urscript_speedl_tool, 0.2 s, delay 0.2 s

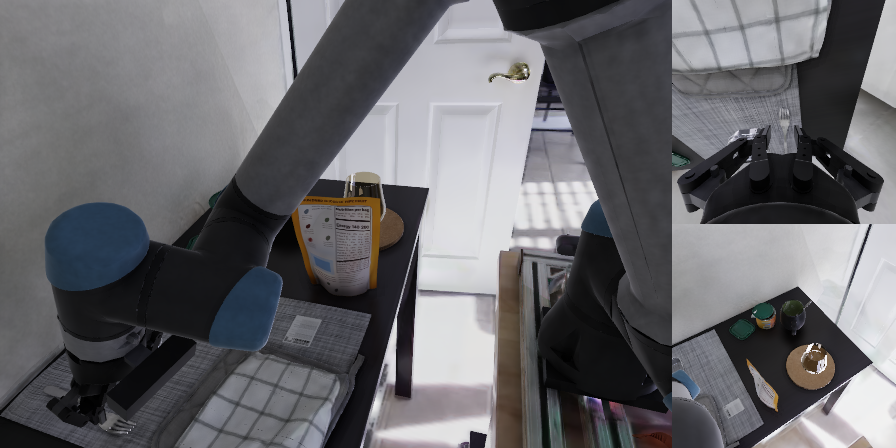R -302 465 356, -33 93 18, -48 0 -88, 37. Camera 536, -3 54 84, 100 6 0

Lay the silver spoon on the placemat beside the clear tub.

speedl(in_tool([-0.263, -0.225, 0.035, 0.33, 0.10, 0.97]), a=5)
rq_move(142)
